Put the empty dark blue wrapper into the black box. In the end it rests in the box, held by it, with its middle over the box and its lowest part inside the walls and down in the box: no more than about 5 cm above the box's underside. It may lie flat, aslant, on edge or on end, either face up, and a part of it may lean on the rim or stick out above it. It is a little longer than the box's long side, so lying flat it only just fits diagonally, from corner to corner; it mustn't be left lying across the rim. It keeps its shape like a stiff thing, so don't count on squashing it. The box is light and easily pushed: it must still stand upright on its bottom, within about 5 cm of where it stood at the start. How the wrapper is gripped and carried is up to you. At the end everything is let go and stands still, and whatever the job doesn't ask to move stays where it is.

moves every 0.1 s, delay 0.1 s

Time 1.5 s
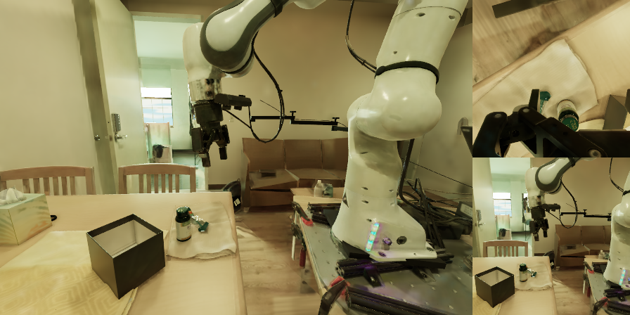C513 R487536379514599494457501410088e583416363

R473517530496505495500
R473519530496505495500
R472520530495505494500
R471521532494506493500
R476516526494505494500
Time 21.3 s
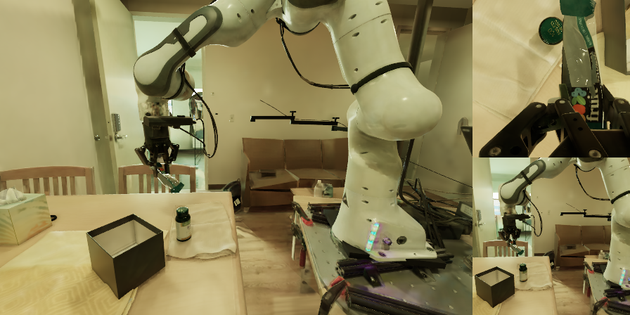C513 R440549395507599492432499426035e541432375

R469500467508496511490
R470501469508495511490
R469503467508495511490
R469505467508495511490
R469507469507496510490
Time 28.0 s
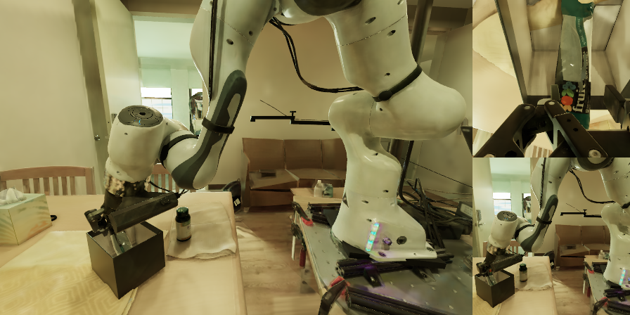C513 R421575362456585530443500418056e531444343

hold
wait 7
R504478498
R508455495
R510432494
R513414496
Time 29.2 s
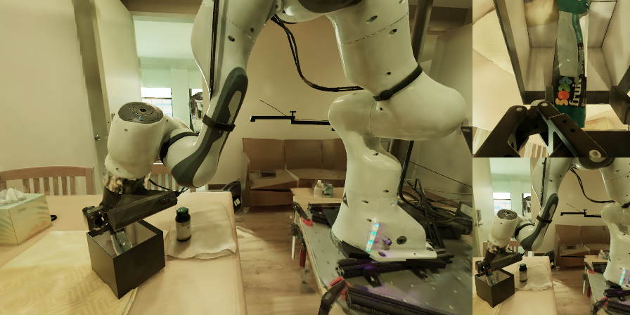C513 R420571361455584529443498418062e533442344

R516431497
R517455498500499496500
R518481499500499495500
R515497500500499495500
R511501501500500496500
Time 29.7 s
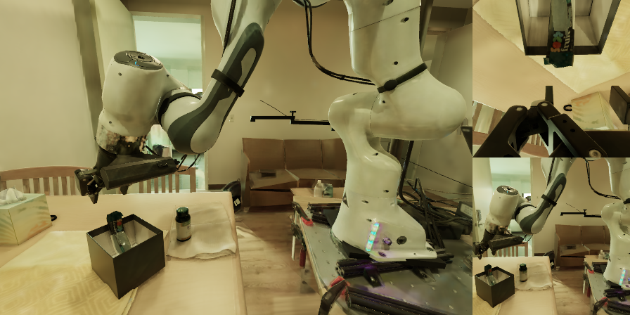C513 R421551360453583530443498418062e543432349

R508500501500500496500
R505497501
R503495501
R502494502
R501496501
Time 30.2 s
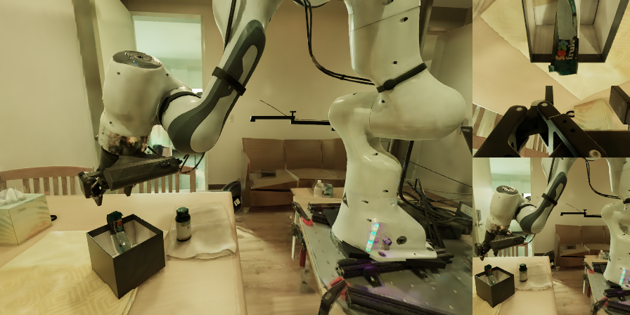C513 R423552360456585530443500418062e544431350

hold
hold
R500502499
hold
hold
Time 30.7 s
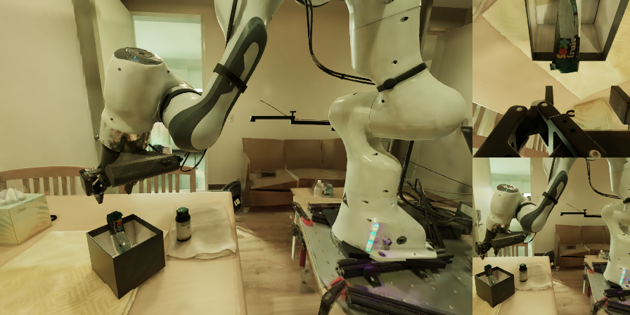C513 R424551360456585530443500418062e545430350

hold
hold
hold
hold
hold
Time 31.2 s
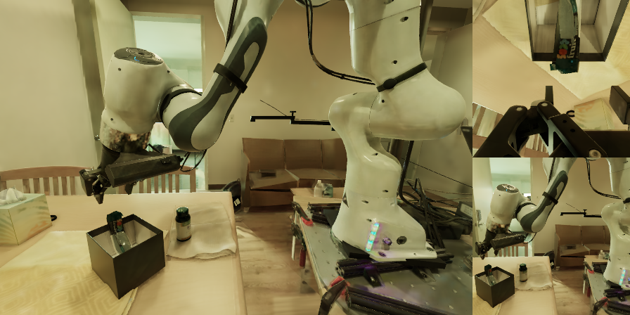C513 R424551360457585530443500418062e545430350

hold
hold
hold
hold
hold
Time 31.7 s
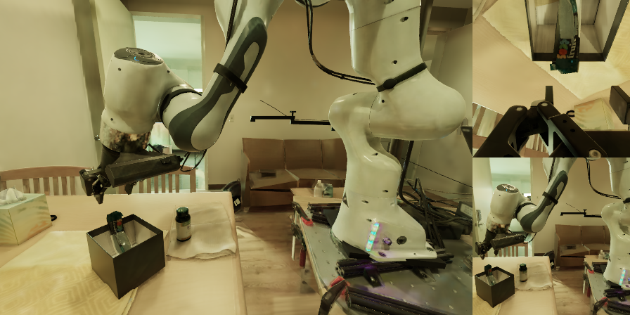C513 R424551360457585530443500418062e545430350

done
